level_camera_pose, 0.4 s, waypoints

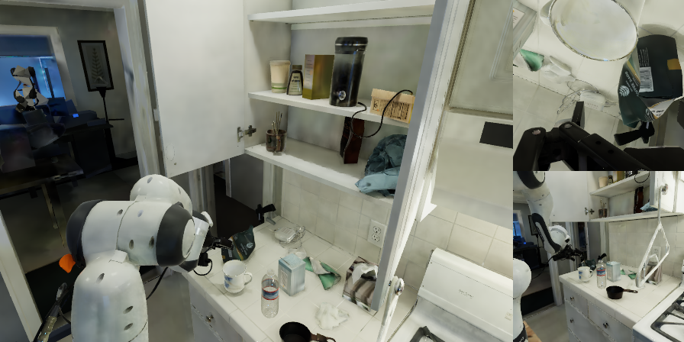R -127 733 949, 54 69 48, -83 31 47, 88. Camera 895, 0 39 92, 100 0 0
R468683487554569548417531547088

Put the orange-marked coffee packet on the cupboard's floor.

R462698500562560551423534554088
